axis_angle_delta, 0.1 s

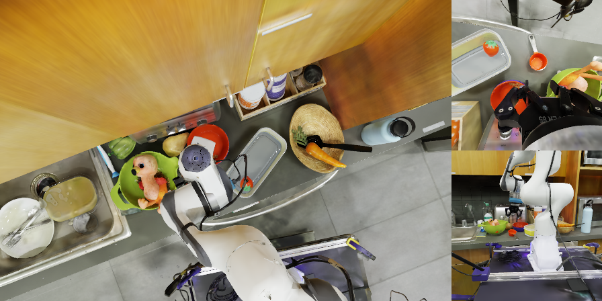R 402 192 110, -11 11 -99, -23 96 13, 61. Camera 406 91 1446, 4 -1 -100, -22 -98 0

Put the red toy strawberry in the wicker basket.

position: -1.6 -3.9 0.6; rotation: 0.35 0.93 0.14 2.7; gripper: 6.0
